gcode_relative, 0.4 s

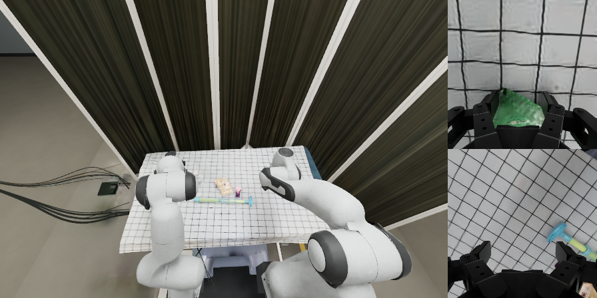R 436 -235 206, -1 0 -100, -54 84 0, 83. L 558 369 18, -1 -1 -100, 2 -100 0, 54. Camera -53 49 1141, 64 0 -77, 1 -100 0

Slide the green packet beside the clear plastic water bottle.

T1 G91 G1 X0.0 Y0.0 Z0.0 A0.0 B0.0 C0.0 S82.6
T2 G91 G1 X-2.3 Y0.7 Z15.3
